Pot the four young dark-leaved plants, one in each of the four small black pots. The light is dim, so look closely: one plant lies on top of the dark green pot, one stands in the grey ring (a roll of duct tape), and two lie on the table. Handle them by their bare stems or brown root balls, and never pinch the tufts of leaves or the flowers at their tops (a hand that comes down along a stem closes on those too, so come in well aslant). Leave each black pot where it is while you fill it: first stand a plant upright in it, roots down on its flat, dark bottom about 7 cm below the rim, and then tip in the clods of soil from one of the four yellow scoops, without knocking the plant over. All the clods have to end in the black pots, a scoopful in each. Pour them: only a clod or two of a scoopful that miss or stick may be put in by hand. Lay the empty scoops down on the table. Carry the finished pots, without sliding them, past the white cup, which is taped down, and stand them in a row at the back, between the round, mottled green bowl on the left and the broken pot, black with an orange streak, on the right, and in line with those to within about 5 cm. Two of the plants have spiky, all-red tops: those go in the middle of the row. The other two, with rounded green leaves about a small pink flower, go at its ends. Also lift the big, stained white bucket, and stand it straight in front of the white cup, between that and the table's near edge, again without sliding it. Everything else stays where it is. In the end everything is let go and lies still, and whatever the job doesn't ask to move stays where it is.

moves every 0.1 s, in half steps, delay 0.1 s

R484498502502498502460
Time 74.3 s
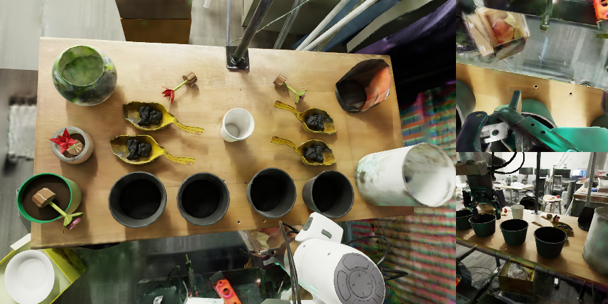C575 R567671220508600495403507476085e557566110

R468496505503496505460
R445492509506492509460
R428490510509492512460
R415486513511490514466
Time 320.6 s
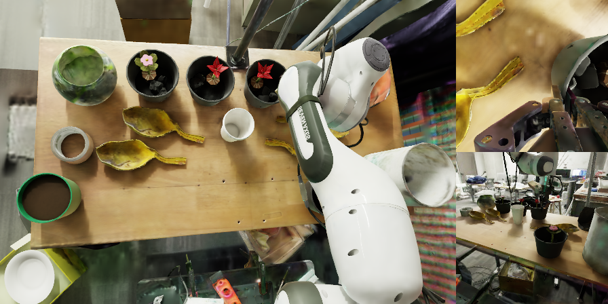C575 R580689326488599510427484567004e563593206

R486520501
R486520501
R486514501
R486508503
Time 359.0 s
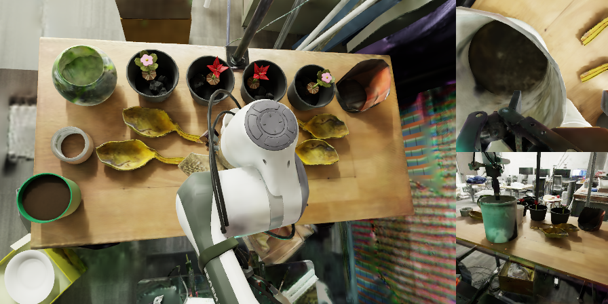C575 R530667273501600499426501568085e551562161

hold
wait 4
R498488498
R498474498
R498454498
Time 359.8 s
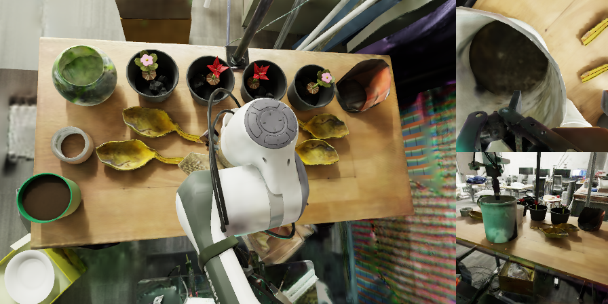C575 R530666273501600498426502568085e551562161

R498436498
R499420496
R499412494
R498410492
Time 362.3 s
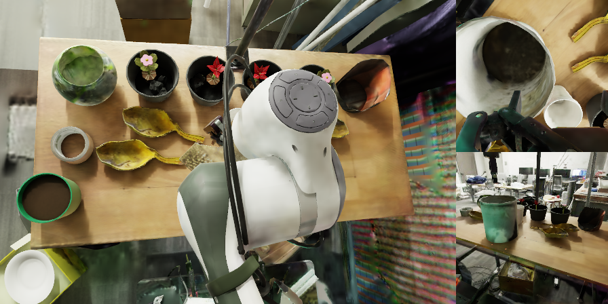C575 R530645273501600498427502568085e552561157

hold
hold
hold
hold
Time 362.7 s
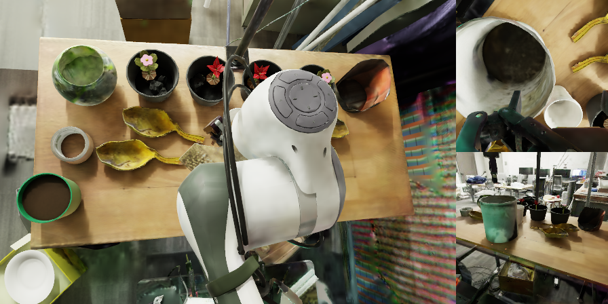C575 R530645273501600498426502568085e552561157

hold
hold
hold
hold
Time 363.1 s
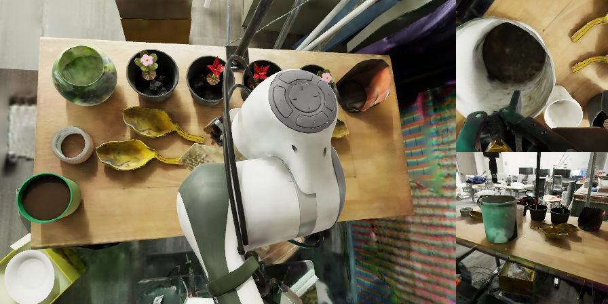C575 R530645273501600498426502568085e552561157

hold
hold
hold
hold
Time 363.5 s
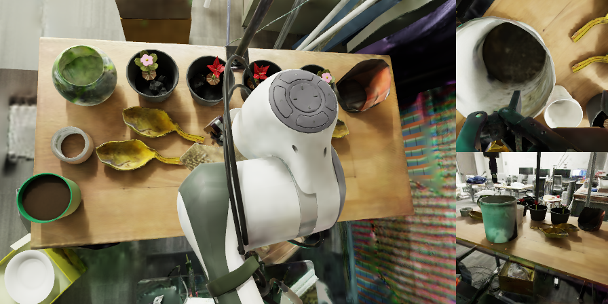C575 R530645273501600498427502568085e552561157

done
